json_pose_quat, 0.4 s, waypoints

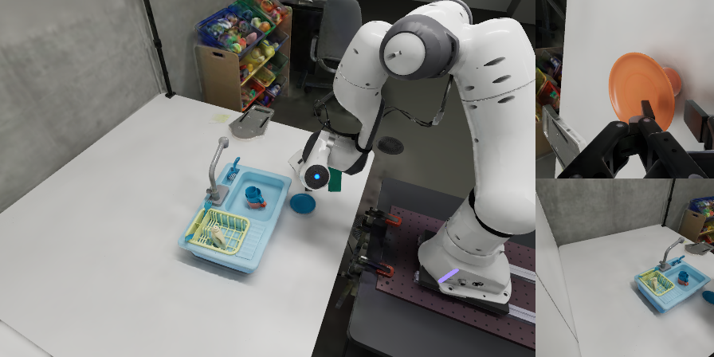R 472 -254 78, 23 -69 -68, -24 64 -73, 36. Camera 295 543 907, 27 -62 -74, -92 -40 0
{"arm": {"position": [0.472, -0.254, 0.078], "rotation": [0.060, -0.157, 0.904, -0.393], "gripper": 0.036}}

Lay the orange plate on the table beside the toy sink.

{"arm": {"position": [0.477, -0.262, 0.064], "rotation": [0.061, -0.155, 0.908, -0.385]}}
